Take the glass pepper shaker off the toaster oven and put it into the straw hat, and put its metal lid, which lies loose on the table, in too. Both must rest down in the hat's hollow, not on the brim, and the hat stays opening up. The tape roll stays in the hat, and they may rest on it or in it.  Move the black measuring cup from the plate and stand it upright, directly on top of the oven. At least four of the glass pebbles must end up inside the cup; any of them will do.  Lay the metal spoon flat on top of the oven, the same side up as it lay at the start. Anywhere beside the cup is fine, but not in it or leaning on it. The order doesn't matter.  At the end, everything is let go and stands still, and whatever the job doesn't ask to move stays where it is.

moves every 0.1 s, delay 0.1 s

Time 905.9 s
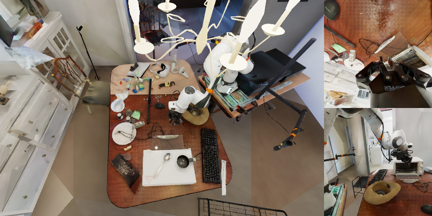C557 R520746371473594481569506428027e613629452

R491505522498509496500
R490506523498509496500
R489507527498511496500
R491505520498508497500
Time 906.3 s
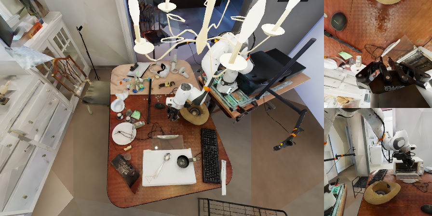C557 R517749382474595484562504422027e612629455

R490505521499509496500
R490506522498509496500
R488507527498510495500
R490505520499508496500
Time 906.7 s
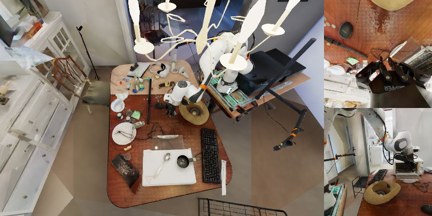C557 R514752393476596487554502416027e611629457

R489506521499509496500
R489507522499509495500
R488509526499510495500
R490507519499508495500
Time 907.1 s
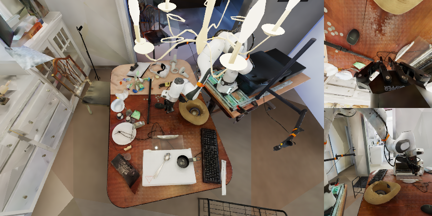C557 R510755405477597490546501411027e609629460

R488509521499509495505
R488511522499509495505
R485513525499510494500
R487512517499508495500
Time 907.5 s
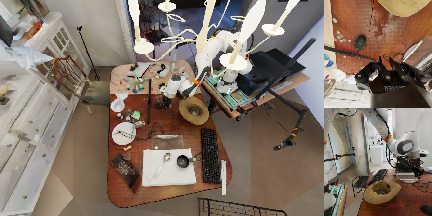C557 R508757416480598492538501407032e608629463

R485513518499509495500
R483513519498509495500
R480515523498510495500
R481512516498508496500
